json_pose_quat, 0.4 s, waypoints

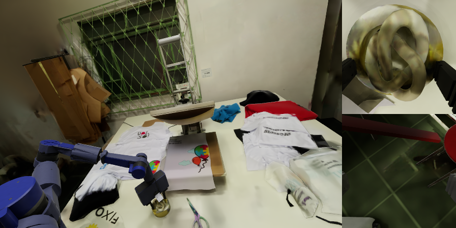R 488 -414 -102, 60 1 -80, 0 -100 -1, 82. L 357 597 57, 1 -1 -100, -99 10 -1, 67. Base. Head 48 31. Camera 149 40 775, 54 73 -42, 71 -66 -22
{"right": {"position": [0.488, -0.414, -0.102], "rotation": [0.006, -0.948, 0.004, -0.319], "gripper": 0.082}, "left": {"position": [0.357, 0.597, 0.057], "rotation": [0.000, -0.670, 0.742, -0.004], "gripper": 0.067}, "base": [0.000, 0.000, 0.000], "head": [0.838, 0.540]}

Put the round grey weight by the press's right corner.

{"left": {"position": [0.353, 0.597, 0.076], "rotation": [-0.003, -0.669, 0.743, -0.002], "gripper": 0.070}}
